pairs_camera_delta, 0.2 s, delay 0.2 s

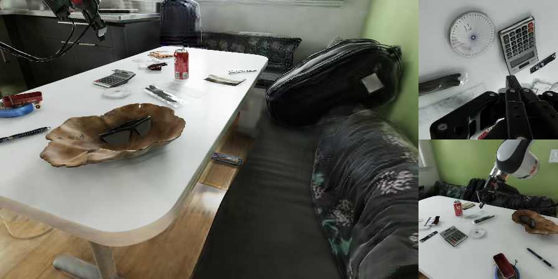R -345 -324 774, -5 49 87, -63 -69 36, 0. Camera 328, 4 -86 -51

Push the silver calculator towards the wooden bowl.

position x=+0 y=+6 z=+88 rotation rx=+4.8 ry=+1.2 rz=+4.4
